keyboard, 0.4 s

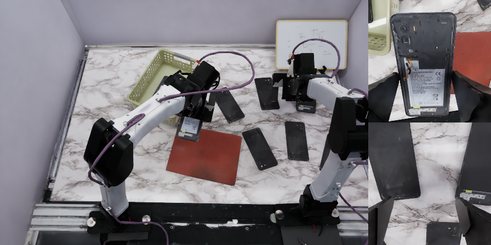R 375 883 596, 4 84 54, 100 -2 -5, 92. L 11 790 469, 10 90 43, 97 1 -24, 75. Camera 940, -2 87 49, 100 2 0

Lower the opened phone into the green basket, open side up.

R> d30 f1 s5 i2 e3 L> a32 f1 w51 e2 x14
